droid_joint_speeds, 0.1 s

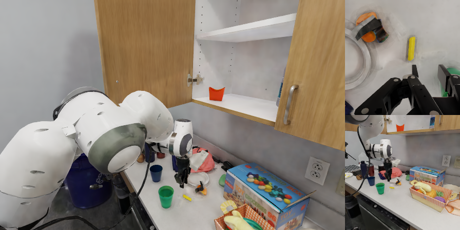R joints -18 34 47 -110 -34 131 -79, 570 259 108, 3 0 -100, -82 -58 -2, 34. Camera 248 -382 700, 36 88 -30, 93 -37 0

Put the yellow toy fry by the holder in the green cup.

[0.06, 0.15, -0.07, 0.14, -0.01, -0.02, 0.05, 0.60]
